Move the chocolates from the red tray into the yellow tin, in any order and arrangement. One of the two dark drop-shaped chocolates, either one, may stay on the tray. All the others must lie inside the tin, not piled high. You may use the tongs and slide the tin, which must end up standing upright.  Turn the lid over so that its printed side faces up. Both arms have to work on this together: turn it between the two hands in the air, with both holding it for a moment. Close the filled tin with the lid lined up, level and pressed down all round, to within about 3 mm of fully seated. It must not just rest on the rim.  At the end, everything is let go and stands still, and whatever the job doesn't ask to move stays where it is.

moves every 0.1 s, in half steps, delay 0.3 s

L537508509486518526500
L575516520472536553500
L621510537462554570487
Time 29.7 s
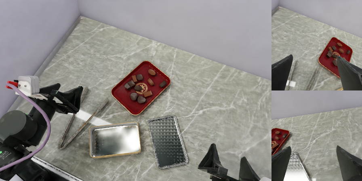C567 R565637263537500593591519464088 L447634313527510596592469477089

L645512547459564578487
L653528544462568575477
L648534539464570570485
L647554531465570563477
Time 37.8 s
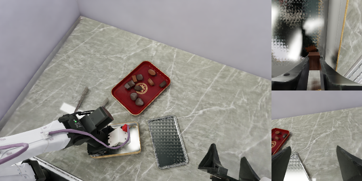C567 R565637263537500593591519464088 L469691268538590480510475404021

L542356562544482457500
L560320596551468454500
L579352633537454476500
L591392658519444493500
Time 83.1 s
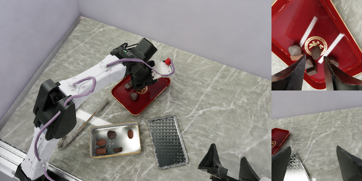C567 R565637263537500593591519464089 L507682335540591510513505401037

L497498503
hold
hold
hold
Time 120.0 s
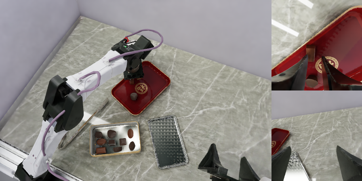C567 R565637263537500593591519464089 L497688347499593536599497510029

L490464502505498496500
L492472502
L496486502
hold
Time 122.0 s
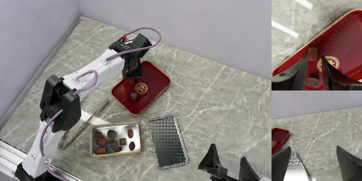C567 R565637263537500593591519464089 L496688348499593536599497511029

L493544490493500508500
L493536490492500506480
L494532492494500505480
L494532492494500505486
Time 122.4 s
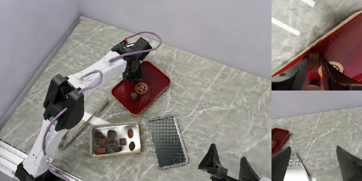C567 R565637263537500593591519464089 L495692347497594534599499511029

L493532490494500505491
L493532490494500505492
L493532490494500505492
L503468501505500496490
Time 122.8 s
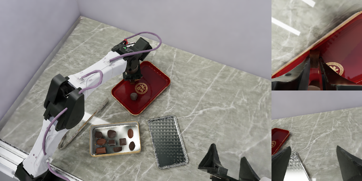C567 R565637263537500593591519464089 L495693347497594534599499510018

L512404512517500485490
R480532523470484492500 L533358485525496473490
R458566544441470483500 L552314456534492460490
R438590566415454478478 L555300410535492453490
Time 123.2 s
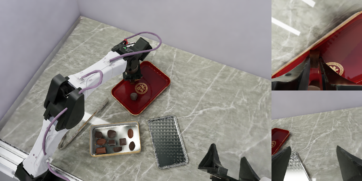C567 R565637263537500593591519464089 L495693347497594534599499510018

R425612572399444476478 L563302380537494447490
R421622559394438481464 L544344356531494448490
R420622541395436487479 L519388350524492451490
R423618525400438493466 L490430355517492457490
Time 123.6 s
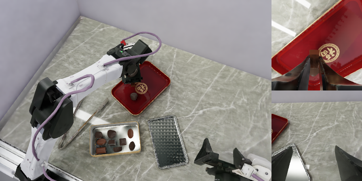C567 R561643271527521594596506472075 L497681338504592539599491511018

R423620516401438500479 L477446361516492458490
R433628502409448503485 L469462380514492463490
R443628496418458505500 L465474395512494468490
R471614485442476503500 L472496431507496481490
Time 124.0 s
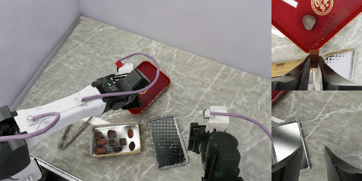C567 R549662284502568574600493504028 L496674306519589542597476507018

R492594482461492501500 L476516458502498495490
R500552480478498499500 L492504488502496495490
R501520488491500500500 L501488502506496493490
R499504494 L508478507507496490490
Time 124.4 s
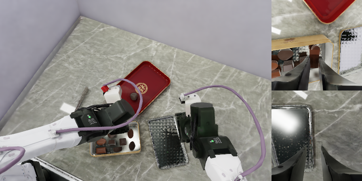C567 R544679286493587549598498519027 L489677290523589540596472506018

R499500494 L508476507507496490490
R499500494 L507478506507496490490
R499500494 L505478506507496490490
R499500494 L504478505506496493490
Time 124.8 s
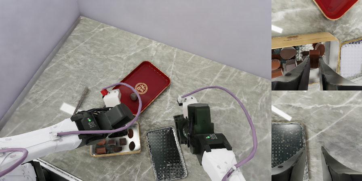C567 R544684285493589544598499519027 L488679289522589540596473506018

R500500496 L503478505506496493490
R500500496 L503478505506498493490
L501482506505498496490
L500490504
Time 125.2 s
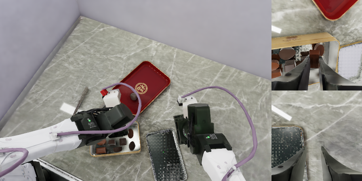C567 R544684284493590544598499519027 L488679289523589540596472507018

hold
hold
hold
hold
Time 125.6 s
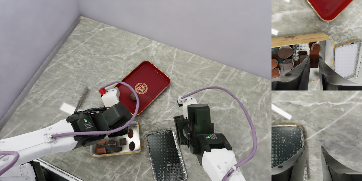C567 R544684284493590543598499519027 L488676290526587542595469507018

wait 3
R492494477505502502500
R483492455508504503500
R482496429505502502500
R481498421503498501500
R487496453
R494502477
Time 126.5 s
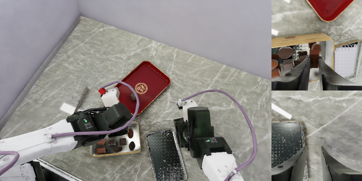C567 R543685280493590542598499519027 L488676290525587543595469507018

R497504493
R499504494
R498506492
R498506492
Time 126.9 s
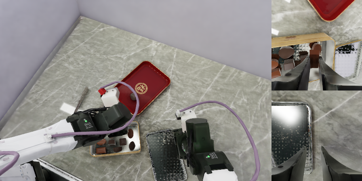C567 R542683273492590543598499521027 L488676290525587542595469507018

R499502494
R499496498
R499494503
hold
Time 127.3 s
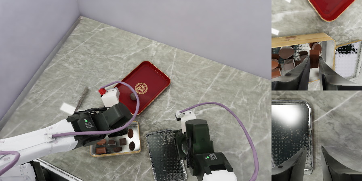C567 R541685272491590542598500520027 L488677290525587542595469507018

hold
R501504497
R501502497
hold
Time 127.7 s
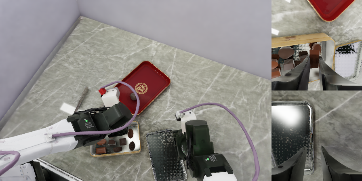C567 R541684272491589544598500520027 L488677290525587542595469507018

R501522493491500500500 L497524499496500506490
R503544488484500499500 L494548496493500514490
R503558483479500498500 L489568494490500520490
R503570479477500498500 L485576492488500521490
R502562481479500498500 L486562493491500518490
R503550483484500499500 L488550492492500515490
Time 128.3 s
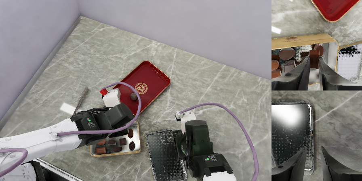C567 R541685272491590543598500520027 L488681289521589540596474508018

R502542486486500498500 L490536493494500511490
R502540486486500498500 L492528497495500509490
R501534488487500500473 L496514500497500503514
R502528490488500499473 L495510498499500503508
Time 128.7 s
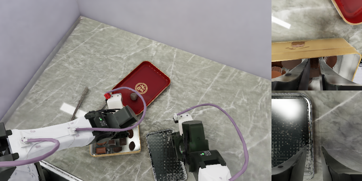C567 R541692269492593535598501520027 L485692288510593534599486509018

R505524491490500498484 L503466503506500489506
R507526490490500498500 L511422504513500476500
R502474508509500500500 L492352510532498474500
R498422525526500503500 L471294513548496475500
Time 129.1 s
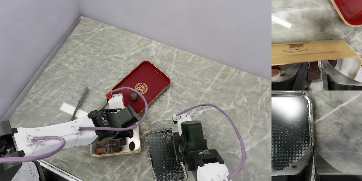C567 R541693269491594534598502520002 L486692288511593534598485509026

R471364566550502517499 L422276508561494503506
R447314604570502532499 L386284498568492528506
R418326633569500543499 L362310487567492544513
R398354651562498553499 L342330483564492552509
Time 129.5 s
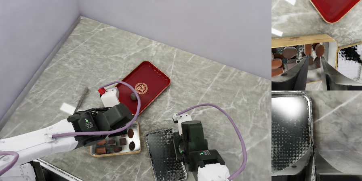C567 R541690270491592537598501520002 L486671290522585548595471507026

R385378651555492556499 L337340485555494543511
R379392644547488560499 L340340488550496532505
R373390636544484561499 L360366492540508525500
R365376633547480564499 L381392496536518525500
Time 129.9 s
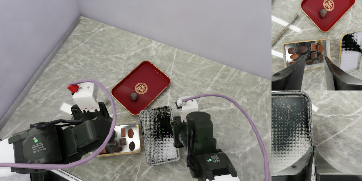C567 R532668287479574564597511520002 L474638287517567572597477499040

R359364623549474568499 L424446502525518526500
R352362613547468569499 L461486507515514524500
R349360597546462571499 L486506509509508520500
R345358583546456571499 L497512508505504515500
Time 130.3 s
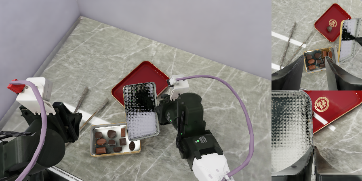C567 R515658306459554573591531528002 L457616286517552584598482491044

R340360554546444571499 L498510505504502509500
R336362532548436570499 L500510504503500507500
R342378496546428565499 L500510504503500505500
R349394469546422560499 L500510504
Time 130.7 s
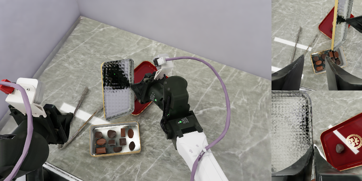C567 R493646321436525572572551546002 L454614285519550585598489485044

R370422443542424549499 L500508504
R391444431540428539499 L500504504
R425466438532446527499
R447478452526460519499
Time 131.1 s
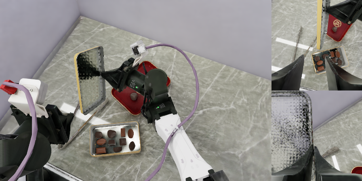C567 R469635325414492551537559572002 L454616286518550585598492484044

R475478470518478511499
R492474484515488508499
R502474490511494506499
R502476495511496504499
